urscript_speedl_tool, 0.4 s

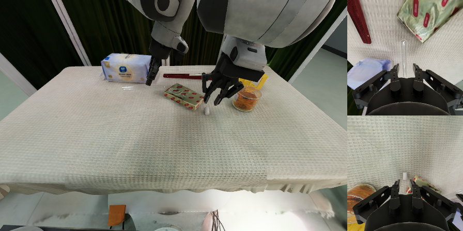R 137 280 341, -19 98 1, -98 -19 10, 30. L -101 278 475, -42 91 -3, 6 0 -100, 42. Camera 337, 0 73 68, 100 0 0

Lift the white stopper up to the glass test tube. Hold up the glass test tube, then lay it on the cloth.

speedl(in_tool([-0.002, 0.001, 0.017, 0.00, 0.01, -0.04]), a=5) # right
rq_move(165) # right
speedl(in_tool([0.007, -0.004, 0.014, 0.00, 0.00, 0.00]), a=5) # left
rq_move(129) # left
